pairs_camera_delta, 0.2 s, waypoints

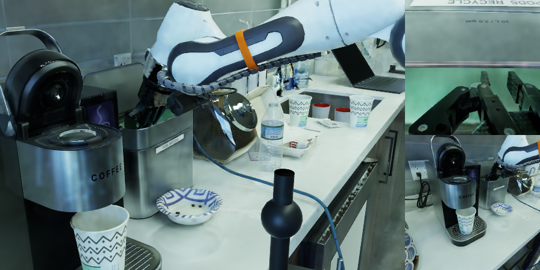R -160 5 1041, -41 77 49, -49 27 -83, 29. Camera 486, 0 -95 -31

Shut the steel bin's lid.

position x=+14 y=-67 z=-26 rotation rx=+2.8 ry=-1.9 rz=+4.4 grip=+1
